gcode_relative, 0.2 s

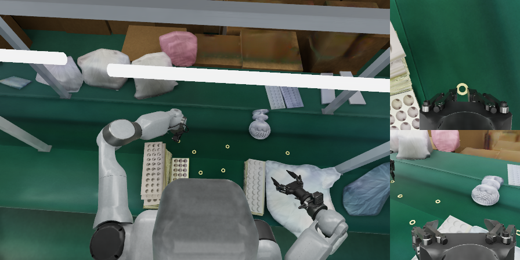R 295 -447 223, 75 33 -57, 40 -91 -1, 89. L 547 81 45, 0 3 -100, 94 -33 -1, 21. Camera 28 -21 1280, 43 0 -90, 1 -100 1

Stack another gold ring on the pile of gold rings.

T2 G91 G1 X-31.8 Y-54.5 Z-11.5 A-0.6 B0.1 C-0.3 S15.7
